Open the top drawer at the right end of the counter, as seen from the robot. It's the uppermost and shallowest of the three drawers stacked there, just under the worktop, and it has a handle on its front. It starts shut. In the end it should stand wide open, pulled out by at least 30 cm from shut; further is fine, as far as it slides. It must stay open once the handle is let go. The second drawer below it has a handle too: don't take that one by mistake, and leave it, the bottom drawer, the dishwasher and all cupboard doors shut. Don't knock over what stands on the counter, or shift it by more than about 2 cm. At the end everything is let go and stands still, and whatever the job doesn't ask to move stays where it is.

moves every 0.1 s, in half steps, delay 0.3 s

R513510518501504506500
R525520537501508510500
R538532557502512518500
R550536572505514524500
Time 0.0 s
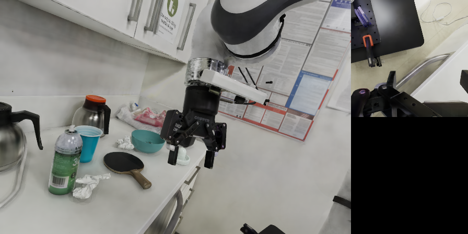C513 R521545338511593466411494455088e614437309

R557536575506514525500
R546526556505512524500
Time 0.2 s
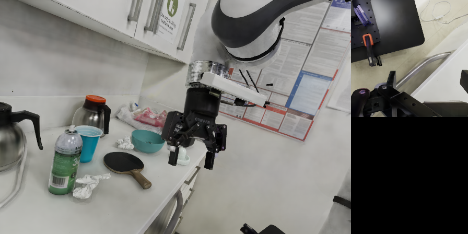C513 R522546340509593466410493457088e614437309

R546526552505512524500
R544526557507514525500
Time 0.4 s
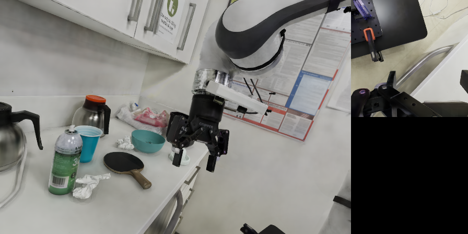C513 R525550346504594466409490460088e616437309

R549532566508516529500
R542524553506512525500
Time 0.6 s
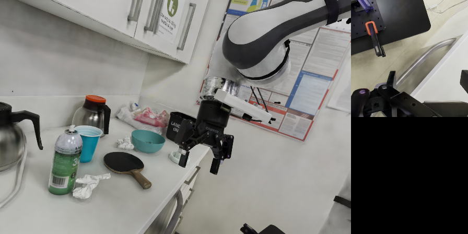C513 R529552351499594467408486463088e618438308

R544526555506514525500
R544528559506514525500
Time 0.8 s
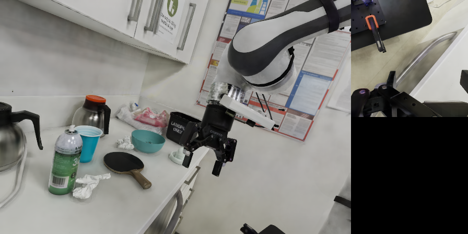C513 R531554355493595468408482466088e620438306

R547532566508516527500
R540526553505512524500
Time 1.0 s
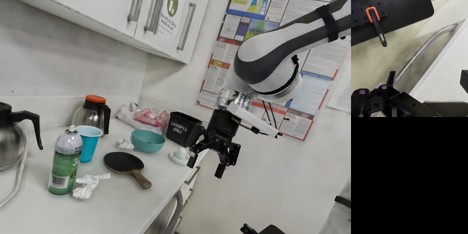C513 R535557360487594469408477469088e621439306

R540526555505514524500
R541528561507514525500
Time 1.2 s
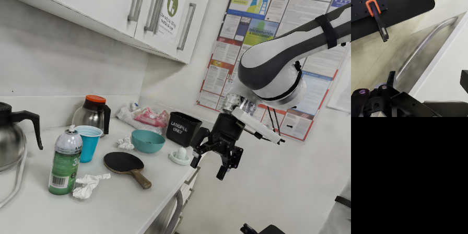C513 R538559364481594471408472472088e622439305

R546534570508516527500
R538530557505514524500
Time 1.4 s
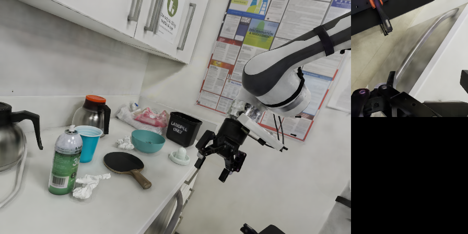C513 R541561369474593472409468475088e622439306

R540534559505514522500
R541538565505514522500e474486548
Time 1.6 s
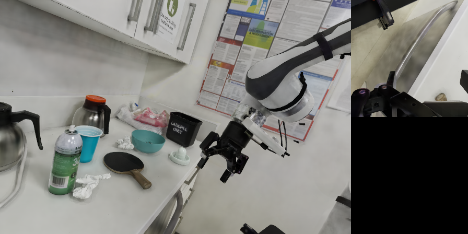C513 R544563373468591475410462478088e623439307

R547542576507516525500e468484563
R541536563507512519500
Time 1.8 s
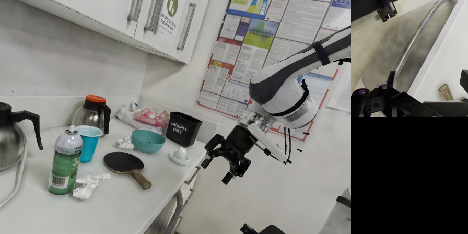C513 R547565378461589477412457481088e623439309

R542538569506514517500
R541538575507514519500
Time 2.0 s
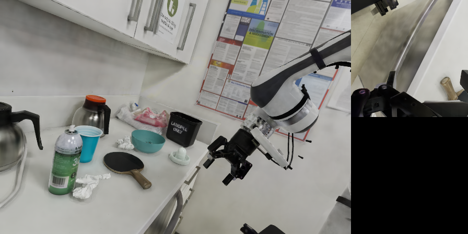C513 R549567382455587480414452484088e622438311

R544540585507516523500
R538536573506512517500
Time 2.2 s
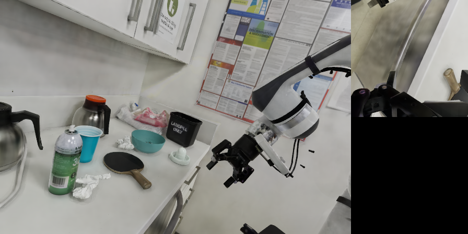C513 R552570386450585482416447487088e620437315

R536540574504512516500
R533540576504510518500
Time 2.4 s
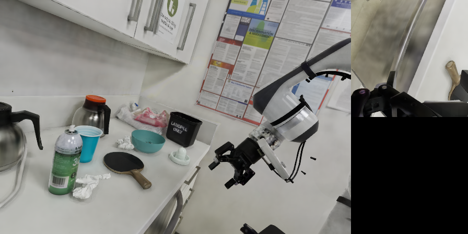C513 R555572390444582486419442490088e619437320

R536542584505512522500
R532538572504510518500
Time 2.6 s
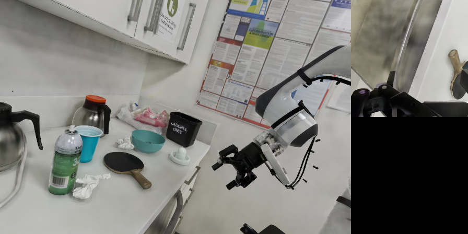C513 R559575395439579490421439493088e617436325

R537542576504510516500
R535544580504510518500
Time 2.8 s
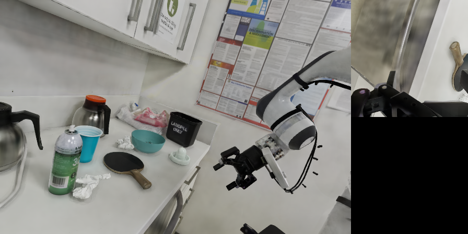C513 R561577400435576493425435495088e613436331

R540546587505512522500
R538542573506510515500
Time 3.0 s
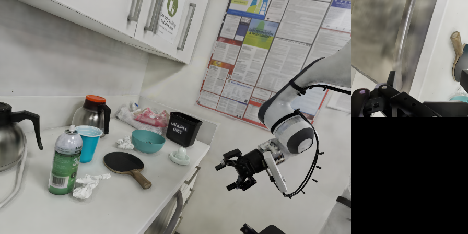C513 R564579405431572496428431497088e609437338

R543546577506510515500
R541546579506512517500
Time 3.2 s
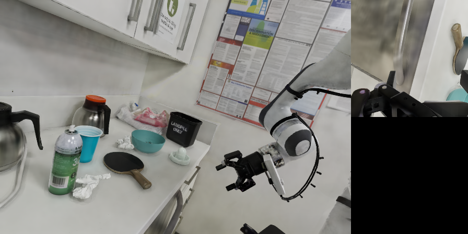C513 R565581409427569498431427499088e605438345

R542548589507514521500
R538542573506510515500
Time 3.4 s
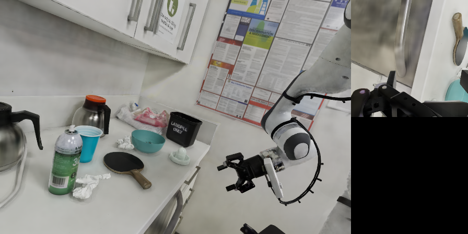C513 R568584414424565501435424501088e600441353

R536548574504510516500
R531548579504510518500
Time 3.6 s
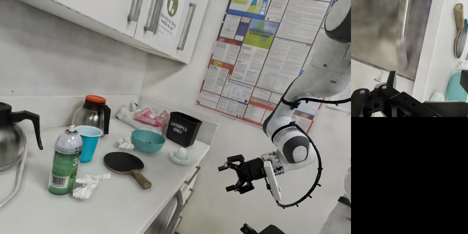C513 R570586419421562505438421502088e597444360

R532550586507512521500
R528544573506508517500
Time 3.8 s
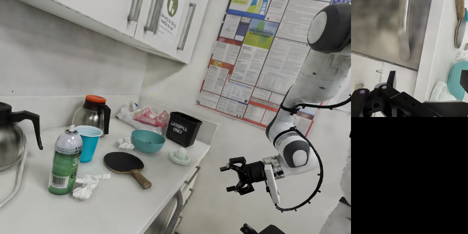C513 R574589425419558508442419503088e595449367

R530546573506510517500
R527546579506510517500
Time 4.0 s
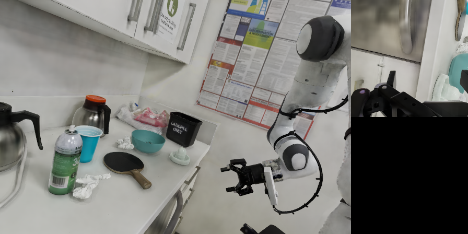C513 R576591430417554511446416505088e594453373

R526546589507512519500
R522540574506508515500
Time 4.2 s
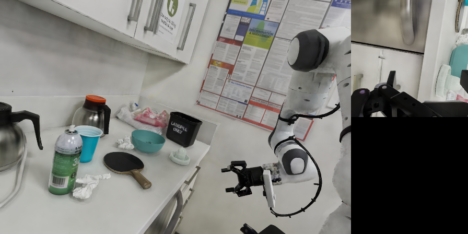C513 R578595435415551514449414505088e594458380

R522542576504508516500
R521544580504510518500
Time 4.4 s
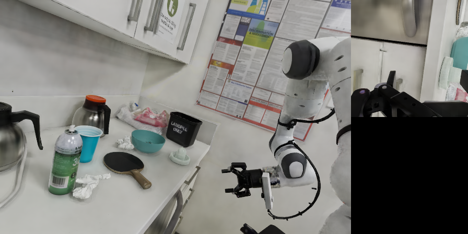C513 R580597440414547517453412506088e595463385

R520546590507512519500
R518538574504510518500
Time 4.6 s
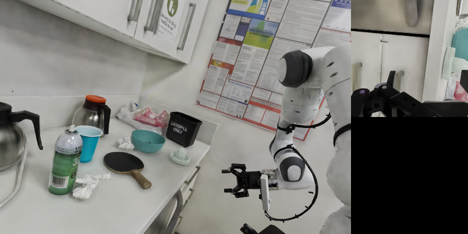C513 R582600445412544520456410507088e597469389

R517542576502508516500
R513542583502508516500
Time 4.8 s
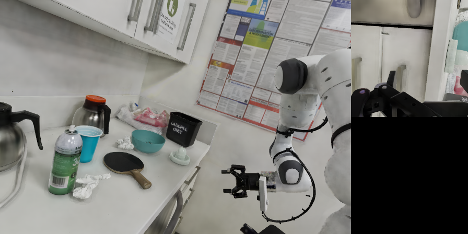C513 R583603450411541522460409506088e598474392

R511544595500510518500
R509536578500508516500
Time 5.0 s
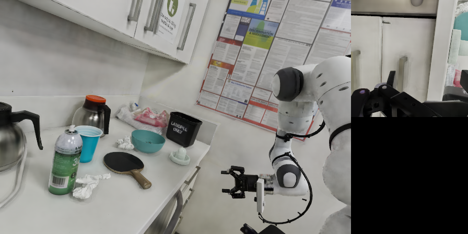C513 R585606455411537525463407506088e600479396

R505540578500508516500
R501538579500508516500
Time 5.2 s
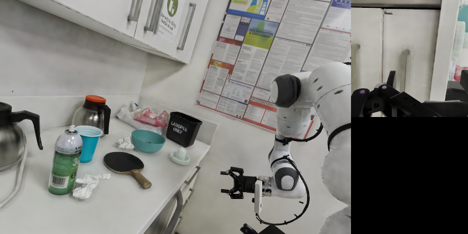C513 R585609460410535527466406505088e602484398

R499536581500508516500
R498532573500508514500
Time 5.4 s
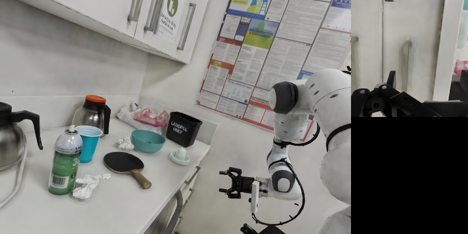C513 R586612465410532529468405506088e604489400

R500524557500506512500
R499520549499504510500
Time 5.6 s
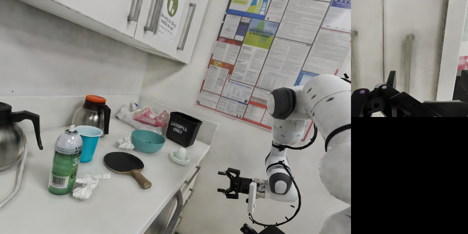C513 R586615470410529531471404506088e606494402

R498514543499504510500
R497510541499504510500
